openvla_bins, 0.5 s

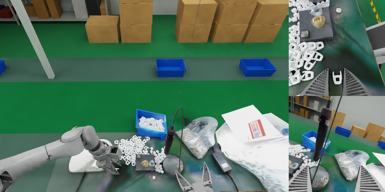R 209 328 811, -4 -39 92, 95 -30 -9, 119. L -144 391 963, 32 69 64, -16 71 -69, 34. Camera 984, 1 -70 -72

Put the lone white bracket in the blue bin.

128 128 128 128 128 128 253 128 128 128 128 127 129 40
